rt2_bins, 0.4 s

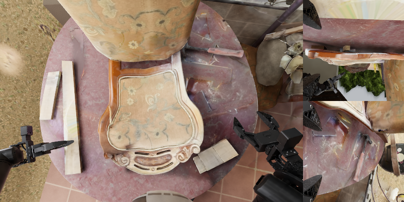R 375 -348 187, 78 19 -60, 25 -97 2, 92. L 248 441 100, 28 -94 -19, 4 -19 98, 92. Camera 302 5 890, 18 6 -98, 1 -100 -6

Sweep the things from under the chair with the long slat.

0 128 128 128 128 128 128 0 108 113 121 181 139 128 0
